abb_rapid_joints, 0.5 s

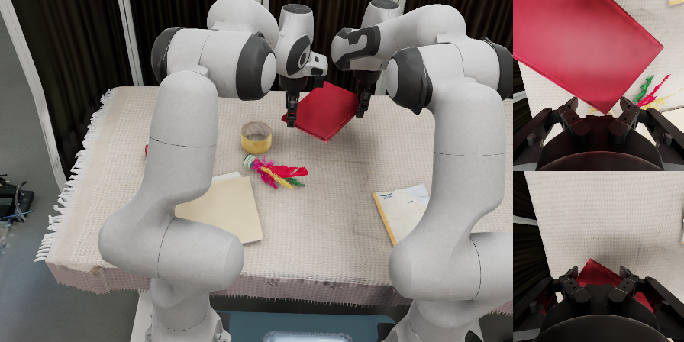R joints 7 38 1 -92 3 132 52, 697 -148 107, 3 5 -100, -100 2 -3, 85. L joints -11 33 -7 -99 4 131 24, 634 47 110, -2 -1 -100, -100 -2 2, 85. Camera -516 67 1098, 68 5 -73, 7 -100 0
T_ROB_R: MoveAbsJ [7.5,37.8,0.5,-91.9,3.2,131.9,51.6], vmax, fine, tool0;
T_ROB_R: g_MoveTo 85.0;
T_ROB_L: MoveAbsJ [-11.2,33.1,-7.3,-98.7,4.2,130.5,24.0], vmax, fine, tool0;
T_ROB_L: g_MoveTo 85.0;

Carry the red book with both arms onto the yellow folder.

T_ROB_R: MoveAbsJ [13.6,31.5,1.4,-101.7,2.8,133.5,58.8], vmax, fine, tool0;
T_ROB_L: MoveAbsJ [-5.0,22.1,-8.6,-115.6,0.3,137.9,33.2], vmax, fine, tool0;
